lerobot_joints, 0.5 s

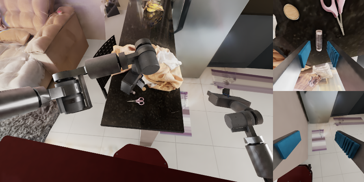R joints 113 -88 72 77 -7 -54 -158, 507 -369 -51, 72 0 -69, -1 -100 -1, 74. L joints -139 -111 156 -59 -28 106 43, 409 111 36, 8 19 -98, -94 33 -1, 36. Torso joints 396. Base. Head 10 59. Camera 60 16 600, 51 10 -85, 18 -98 0
{"right_j1.pos": 112.7, "right_j2.pos": -88.2, "right_j3.pos": 71.9, "right_j4.pos": 77.2, "right_j5.pos": -6.9, "right_j6.pos": -54.4, "right_j7.pos": -157.5, "right_grip.pos": 100, "left_j1.pos": -138.8, "left_j2.pos": -111.1, "left_j3.pos": 156.4, "left_j4.pos": -58.7, "left_j5.pos": -28.3, "left_j6.pos": 105.6, "left_j7.pos": 43.3, "left_grip.pos": 49, "t1.pos": 396.0, "forward.pos": 0.0, "left.pos": 0.0, "turn_left.pos": 0.0, "pan.pos": 10.1, "tilt.pos": 59.1}

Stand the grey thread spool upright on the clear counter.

{"right_j1.pos": 112.7, "right_j2.pos": -88.2, "right_j3.pos": 71.9, "right_j4.pos": 77.2, "right_j5.pos": -6.9, "right_j6.pos": -54.4, "right_j7.pos": -157.5, "right_grip.pos": 100, "left_j1.pos": -138.5, "left_j2.pos": -111.1, "left_j3.pos": 156.5, "left_j4.pos": -58.4, "left_j5.pos": -28.2, "left_j6.pos": 105.2, "left_j7.pos": 43.3, "left_grip.pos": 46, "t1.pos": 396.0, "forward.pos": -0.1, "left.pos": 0.0, "turn_left.pos": 0.0, "pan.pos": 10.1, "tilt.pos": 59.1}
